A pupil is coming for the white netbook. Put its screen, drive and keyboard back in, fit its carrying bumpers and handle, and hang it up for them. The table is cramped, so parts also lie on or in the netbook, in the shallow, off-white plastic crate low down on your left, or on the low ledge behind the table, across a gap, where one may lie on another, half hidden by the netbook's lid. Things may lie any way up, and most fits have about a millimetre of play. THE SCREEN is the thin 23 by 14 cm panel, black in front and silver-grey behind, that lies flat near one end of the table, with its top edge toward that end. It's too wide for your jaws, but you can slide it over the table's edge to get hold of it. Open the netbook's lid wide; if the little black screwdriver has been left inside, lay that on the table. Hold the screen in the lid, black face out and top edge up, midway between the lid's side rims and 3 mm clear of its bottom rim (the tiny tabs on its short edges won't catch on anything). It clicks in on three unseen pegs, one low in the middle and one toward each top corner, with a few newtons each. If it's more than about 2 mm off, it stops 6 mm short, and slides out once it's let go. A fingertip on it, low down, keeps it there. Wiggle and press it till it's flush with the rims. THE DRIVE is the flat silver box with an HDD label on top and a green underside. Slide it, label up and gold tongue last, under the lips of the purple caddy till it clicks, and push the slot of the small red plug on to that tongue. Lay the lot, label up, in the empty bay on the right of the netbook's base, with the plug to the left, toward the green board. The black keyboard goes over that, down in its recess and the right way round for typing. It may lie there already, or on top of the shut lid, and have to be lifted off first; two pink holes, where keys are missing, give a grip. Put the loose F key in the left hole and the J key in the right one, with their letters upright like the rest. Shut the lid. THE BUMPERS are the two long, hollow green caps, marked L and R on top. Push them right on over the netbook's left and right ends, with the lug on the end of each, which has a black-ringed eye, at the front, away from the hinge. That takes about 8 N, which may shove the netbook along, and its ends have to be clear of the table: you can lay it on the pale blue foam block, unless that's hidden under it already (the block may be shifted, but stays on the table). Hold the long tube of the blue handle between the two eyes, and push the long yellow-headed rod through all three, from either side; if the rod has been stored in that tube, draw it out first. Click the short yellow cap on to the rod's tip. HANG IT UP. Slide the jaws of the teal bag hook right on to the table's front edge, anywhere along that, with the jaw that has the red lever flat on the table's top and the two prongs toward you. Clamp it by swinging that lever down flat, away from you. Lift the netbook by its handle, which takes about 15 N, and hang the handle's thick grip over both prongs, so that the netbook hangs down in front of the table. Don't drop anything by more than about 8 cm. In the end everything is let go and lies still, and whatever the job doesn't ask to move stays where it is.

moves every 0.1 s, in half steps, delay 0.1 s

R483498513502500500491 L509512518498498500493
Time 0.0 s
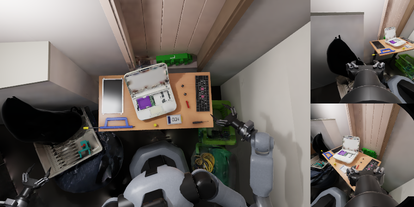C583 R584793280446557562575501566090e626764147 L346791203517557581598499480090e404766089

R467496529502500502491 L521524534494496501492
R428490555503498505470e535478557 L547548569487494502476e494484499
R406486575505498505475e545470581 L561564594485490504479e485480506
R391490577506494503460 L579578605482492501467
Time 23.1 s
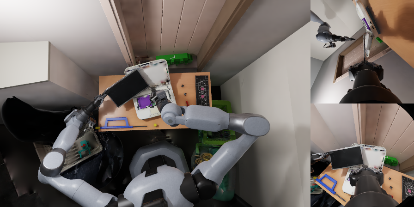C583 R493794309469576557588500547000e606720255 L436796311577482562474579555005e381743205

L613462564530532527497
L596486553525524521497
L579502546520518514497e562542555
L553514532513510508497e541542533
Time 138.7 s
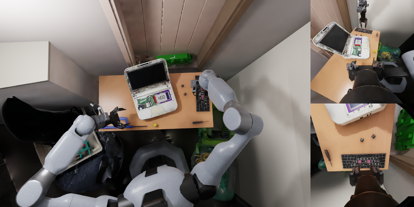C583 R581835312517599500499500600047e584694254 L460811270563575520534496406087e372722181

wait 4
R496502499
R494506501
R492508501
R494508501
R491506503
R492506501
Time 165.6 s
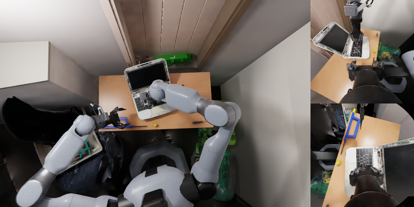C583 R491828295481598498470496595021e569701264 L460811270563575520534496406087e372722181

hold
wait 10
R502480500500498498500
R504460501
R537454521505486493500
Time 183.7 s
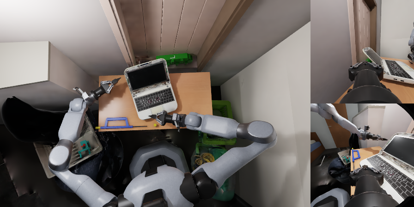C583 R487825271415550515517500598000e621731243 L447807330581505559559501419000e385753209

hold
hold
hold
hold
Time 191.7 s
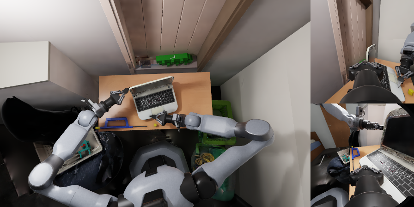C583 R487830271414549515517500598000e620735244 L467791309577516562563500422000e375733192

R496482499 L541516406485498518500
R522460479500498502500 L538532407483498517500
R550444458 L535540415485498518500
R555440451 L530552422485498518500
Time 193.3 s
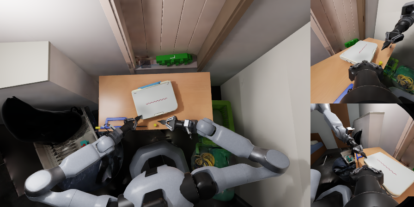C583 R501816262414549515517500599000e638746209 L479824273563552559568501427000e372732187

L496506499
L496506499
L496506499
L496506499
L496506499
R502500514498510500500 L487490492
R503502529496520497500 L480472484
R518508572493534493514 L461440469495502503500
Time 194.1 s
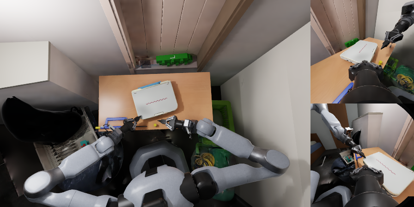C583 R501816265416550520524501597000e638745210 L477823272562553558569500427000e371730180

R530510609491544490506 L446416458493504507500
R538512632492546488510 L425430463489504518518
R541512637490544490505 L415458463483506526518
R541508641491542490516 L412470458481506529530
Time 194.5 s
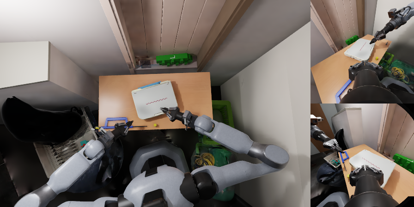C583 R507818286427556539550505586008e635741217 L465814263558564550566499425008e368725164

R540504643492542488512 L410472454479506529519
R536500642492542488516 L423474454481506525512
R534500642492542488510 L430476460484504524500
R534506642491542490509 L458484474489504516500
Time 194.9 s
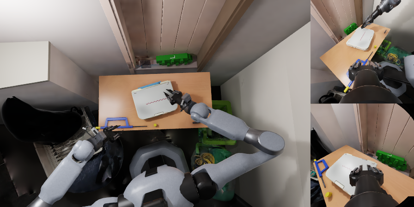C583 R514819314446564554574507566026e627732234 L448811252546582535562499421033e369722152

R534510644491544490505 L479486492494502511500e511456506
R543524641490546488500 L492494497497502506500e512450510
R543532637490546488500e419500581 L495496503
R545546629492546488500e416516577 L495498503
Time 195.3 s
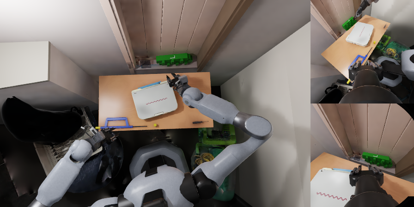C583 R522823345472572563593505535032e610726252 L444809249541586531560500420033e370716152

R540554621494546489500 L500496502
R527556578495532491500 L500496502e515456507
R516552539497518495500 Le519446509
R512540512496510497500 L494500501
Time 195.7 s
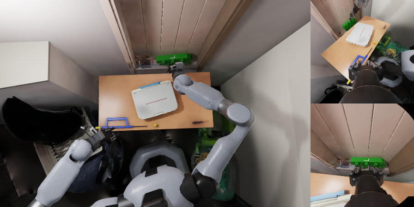C583 R527834361491576565599501513032e597729263 L444809249540586531560500420033e372712152

R506522503
R502508502 Le515464507
R502504500 Le515462507
L494500501
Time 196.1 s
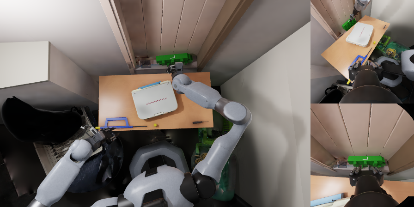C583 R528836362492576564599500512032e595731265 L444809249541586531560500420033e373709153

hold
hold
hold
hold
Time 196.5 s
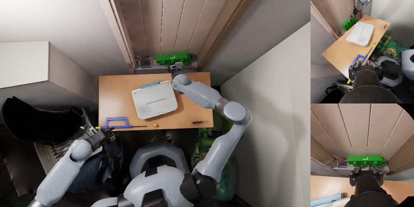C583 R528836362493576564599500511032e595731265 L444809249541586531560500420033e374707154

hold
hold
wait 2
R501510508
R502518514
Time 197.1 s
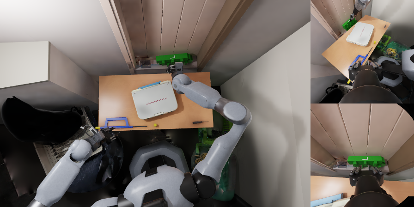C583 R528837362493576564599500511032e594731265 L444809249541586531560500420033e374706154

R502534527
R501544539
R502540533
R504532521
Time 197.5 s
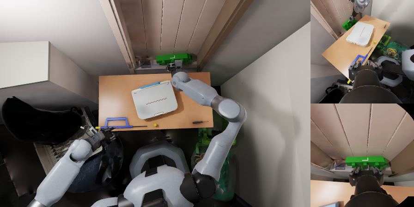C583 R528844368493577564599500511032e590735268 L444809249541586531560500420033e374706154

R500520510
R499512504
R498504502
hold
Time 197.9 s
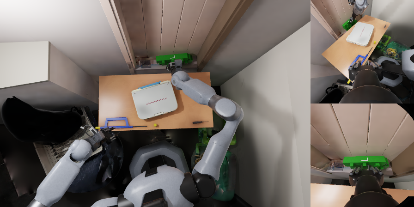C583 R528847369493577564599500511032e588737269 L444809249541586531560500420033e374706154

R498500502500500500467
R498498502502500500467
R498498500500500500478
R500500498500500500483
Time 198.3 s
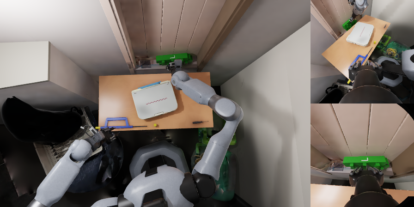C583 R528847370493576564599500511018e587737269 L444809249541586531560500420033e374706154

R502500500500500500483
R502500500500500500483
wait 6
R498478498
R499456494
R486418477
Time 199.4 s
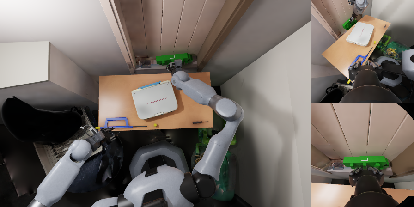C583 R528845369493577564599500511018e589735268 L444809249541586531560500420033e374706154

R471396458500498500490
R445388442502492502490
R437396432502490502490
R422418422500488502490
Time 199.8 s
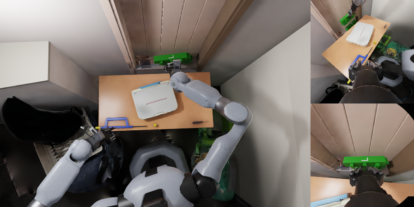C583 R521823359492576564599499514018e593726264 L444809249541586531560500420033e374706154

R408430423500488500490
R393456425500486500490
R380472429500482502490e462494518
R382486429500482500490e453500524
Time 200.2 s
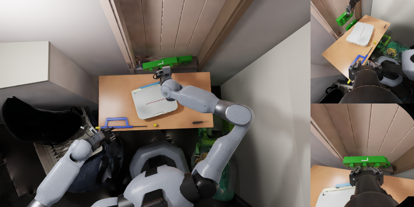C583 R502813344485576563597500523018e590720265 L444809249541586531560500420033e374706154

R380490431500484500490
R378494430500484500490
R380494433500484500490
R379500437498484500490
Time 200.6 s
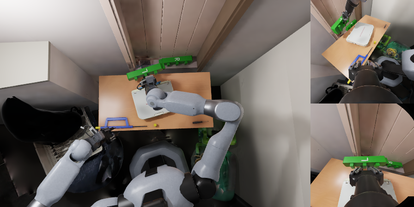C583 R481811333479576562595499533018e579720269 L444809249541586531560500420033e374706154

R378502441498486500490
R378508453500488500490
R376512456500488502490e408532519
R383530462500490502490e410548517
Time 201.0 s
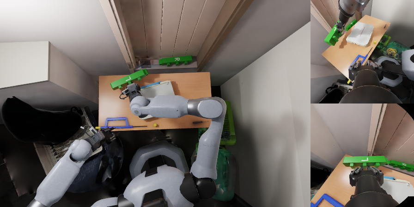C583 R456813321473577558591499542018e561721273 L444809249541586531560500420033e374706154

R390546467500490500490
R434568481
R474580496
R502568502e493556507
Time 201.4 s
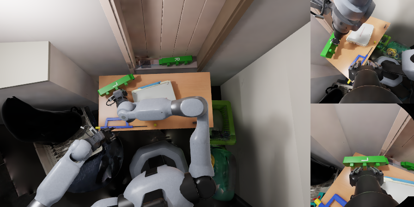C583 R438825315469576557588500547018e546730275 L444809249541586531560500420033e374706154

R500544498e499546504
R498516500
R500504502
R499498504
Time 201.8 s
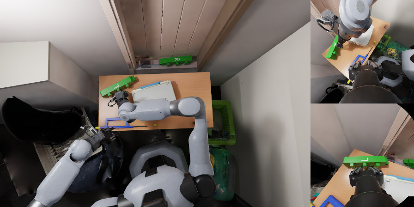C583 R438831315470577557588500548018e545737276 L444809249541586531560500420033e374706154

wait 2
R500504502
R500508500
R500510500
R498508500
R498508500e506522501
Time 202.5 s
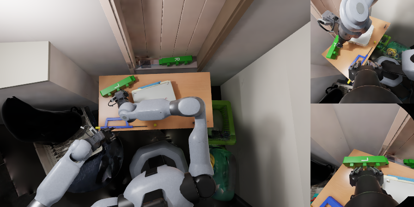C583 R438832315470577557588499547018e545738276 L444809249541586531560500420033e374706154

R498510498e506526501
R502512498
R500508500
R500506502
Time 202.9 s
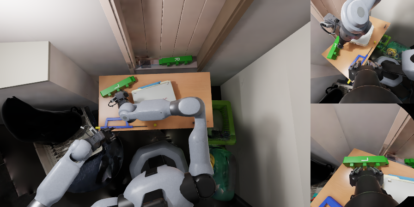C583 R438834315470577557588500547018e546741276 L444809249541586531560500420033e374706154

R500508500
R500510500
R498508498e502514500
R500506498e502512500
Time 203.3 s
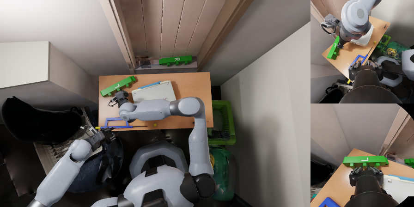C583 R438834316469576557588500547018e546742276 L444809249541586531560500420033e374706154

R500500500
hold
hold
hold
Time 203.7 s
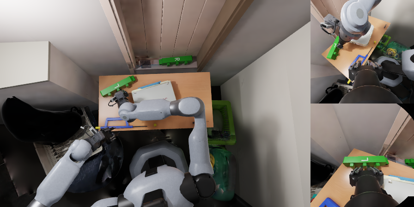C583 R438834316470576557588500547018e546743276 L444809249541586531560500420033e374706154

hold
R500502498502500500514
R500502500502500500513
R500502498500500500511
hold
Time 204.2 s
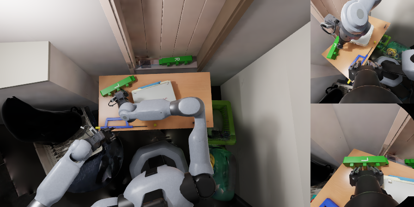C583 R438834316470576557588500547029e546742276 L444809249541586531560500420033e374706154

hold
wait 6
R501478496 L499500506502490500500
R504458490 L500500512502480498500
R528430501498504500500 L499502555505464497500e513472541
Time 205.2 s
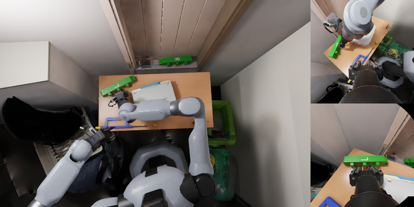C583 R438832315470576557588499547029e547741276 L443809251539586534565501424033e374706155

R555418509498508500500 L493506598506452499500e524452585
R585442535498510502500e584476498 L487512609506448503500
R603480548496510499500e594494494 L496512607506448499500
R618504559494512499500 L503510598506448499500
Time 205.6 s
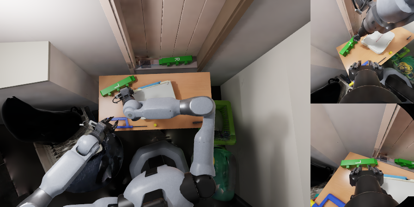C583 R451820319474578557591500542029e559735276 L441809270524583550588503452033e378700169

R612502556494510499500 L506510594506446499500e545486617
R616500558496510499500 L512510581506448499500
R614498558496512499500 L512510569506448499500
R616500558494512497500 L513510567507448497500
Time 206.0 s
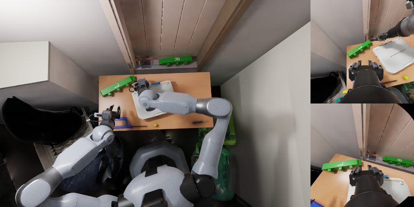C583 R475821331479580556594501534029e577735272 L441811288502580559600504492033e387698192

R615500560494512499500 L512510569507446497500
R619500563496514499500 L509510579508446499500
R621500563496514499500 L509512587508448499500e546572599
R617498563496512499500 L506540560504462499500e521596577
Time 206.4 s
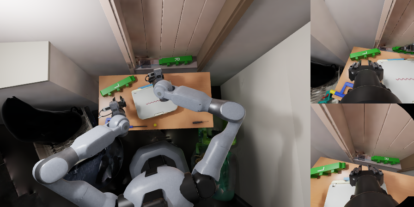C583 R501822343485583554597501526029e592734266 L441812305475576559593503536033e399704213

R621498565496512499500 L507572530503474494500
R619498563496512497500 L505566507500486498500
R621498563496514497500 L504544501e491560515
R611520560496514499500 L498518500e478552500
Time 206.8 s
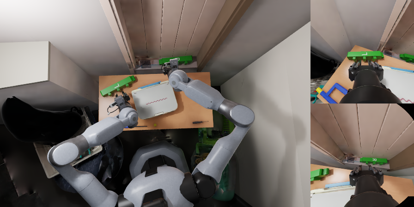C583 R524822355490585552598500518029e600734262 L442823309469575558589502546033e402717222

R608542557496514499500e509498495 L501512496
R572588533496508499500e490510509
R537612519498506498500
R508616499 Le487524496
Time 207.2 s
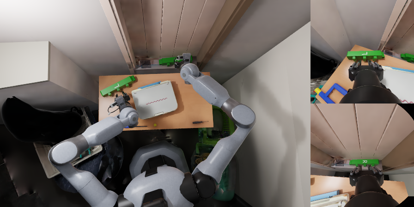C583 R538833363493585551599501512029e601736262 L442824309469576557588501547033e400722223

R504598499 Le487528496
R506562503 L503504496
R504540501 L500500500
R503516505
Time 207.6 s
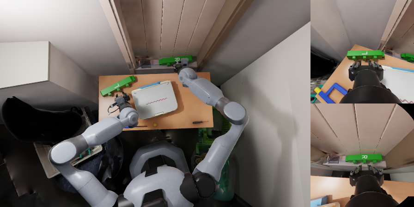C583 R539851362494586551599500511029e597742265 L442824309469576557588501547033e398725222

R500506502
hold
hold
hold
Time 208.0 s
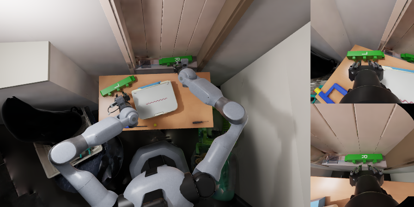C583 R538852362494586551599500511029e596743265 L442824309469576557588501547033e398725222

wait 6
R501510508 L497510506
R500520514 L494520511
R502540525498502498500 L488538522
R502554535 L485554530
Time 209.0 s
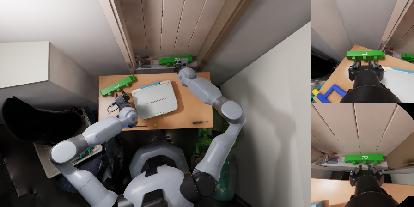C583 R538856366494586551599500511029e593745267 L441828311470576557588500547033e398728223

R503550527 L486550522e504542511
R511540518e465506514 L489540514e501538506
R509522510e474494512 L497524508
R505510505 L497512506
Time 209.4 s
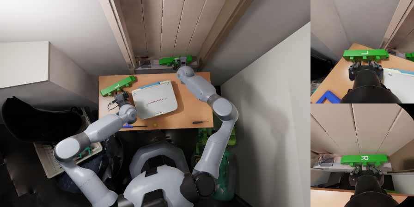C583 R538864369495586550599500511029e586748270 L439835314469576557588501547033e399733224

R501502504 L501504504
hold
R498502498498500502470 L502500500500500498467
R500502498498500502470 L502500500500500498467
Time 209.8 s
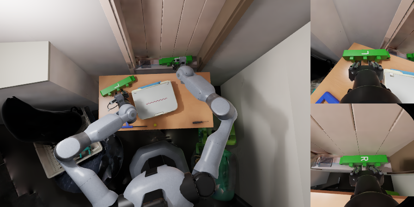C583 R538864370495586550599500511025e585748270 L438836315469576557588501547028e399734225

R502502498500502500480 L500500500500500500478
R500502498500502500483 L500500500500500500484
R500502498500500500483 L500500500500498500484
R500500498500500500483 L500500500500500500484
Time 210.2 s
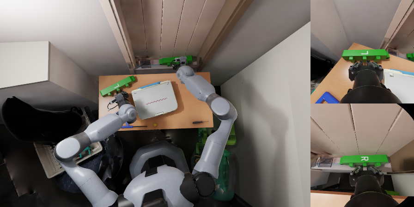C583 R538864370495586550599500510018e585748270 L438836315469576557588500547018e399734224

hold
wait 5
R500480498 L498490500
R500458498 L496478499
R500412502 L489448496502518500490
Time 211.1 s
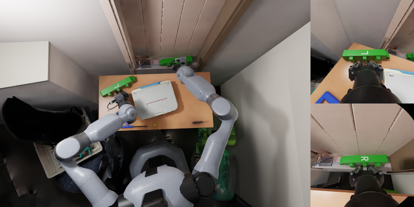C583 R538862369495587550599499510018e587745269 L438835314470577557588501547018e396732221

R498378500 L481424493504536501490
R494360497502496502490 L475414490506548499490
R495360491502492502490 L484416489508556499490
R505384472502472502490 L488436474506558499490
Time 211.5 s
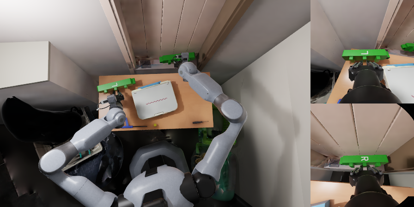C583 R539837367494587549599499513018e596734264 L436820313492574566599499513018e386724207

R510404453502454502490e568436445 L495460457500558500490
R523432437500446500490e567442439 L493482448498558502490
R523440435502442498490 L488488451499556504490
R525446435500444500490 L488500453497556504490
